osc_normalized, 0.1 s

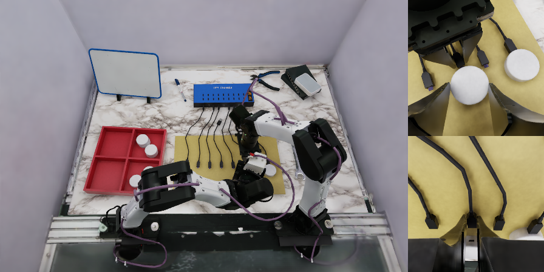R 258 -129 23, 7 0 -100, 10 -99 1, 12. L 199 -132 49, 86 -31 -40, -34 -94 0, 48. Camera -162 41 962, 49 0 -87, -1 -100 0

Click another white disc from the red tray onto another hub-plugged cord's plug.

[0.000, 0.000, 0.000, 0.000, 0.000, 0.000, 1.00, -0.016, 0.001, -0.012, 0.002, 0.003, -0.010, 0.17]
